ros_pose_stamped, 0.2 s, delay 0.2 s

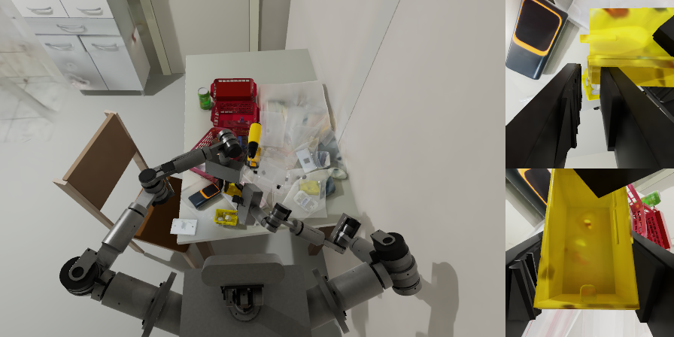R 426 25 134, 75 40 -53, 65 -27 71, 43. L 434 79 162, -13 9 -99, -38 -93 -3, 14. Camera -148 -11 1242, 53 -3 -85, -4 -100 1
right_pose: {position: {x: 0.4259, y: 0.0245, z: 0.1343}, orientation: {x: 0.645, y: 0.591, z: 0.470, w: 0.121}}
right_gripper: {position: 0.0430}
left_pose: {position: {x: 0.4339, y: 0.0788, z: 0.1616}, orientation: {x: -0.978, y: 0.191, z: 0.074, w: 0.032}}
left_gripper: {position: 0.0139}

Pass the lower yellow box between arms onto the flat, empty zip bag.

right_gripper: {position: 0.0000}
left_pose: {position: {x: 0.4342, y: 0.0770, z: 0.1722}, orientation: {x: -0.978, y: 0.191, z: 0.074, w: 0.032}}
left_gripper: {position: 0.0180}
